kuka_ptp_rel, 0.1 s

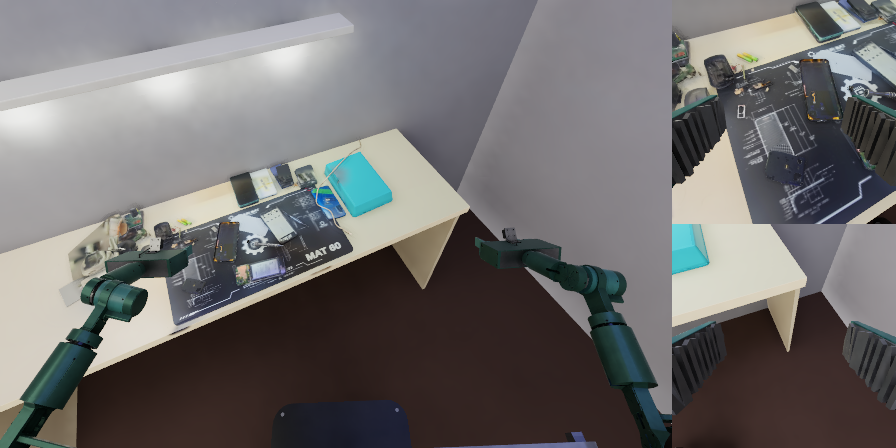R joints -103 79 115 -98 25 43 -13, 551 -453 160, 74 2 -67, 3 -100 1, 80. L joints 79 88 -92 -78 10 43 -18, 555 453 163, 73 -2 -68, -1 -100 1, 80. Torso joints 99. Base. Camera 60 1 922, 60 -1 -80, -3 -100 -1

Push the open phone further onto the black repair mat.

SET_base({forward 5.1, left -0.6, turn_left -0.31})
